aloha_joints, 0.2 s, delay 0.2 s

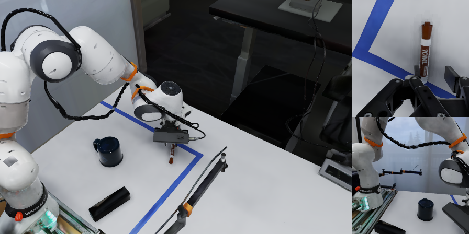R joints -4 26 -17 -125 29 152 -76, 531 -203 69, 11 8 -99, -50 86 2, 43. Camera -149 -704 1045, 59 41 -70, 57 -82 0
[-0.069, 0.457, -0.299, -2.189, 0.508, 2.649, -1.320, 0.48]

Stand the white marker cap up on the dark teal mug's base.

[-0.112, 0.555, -0.240, -2.144, 0.572, 2.707, -1.370, 0.48]
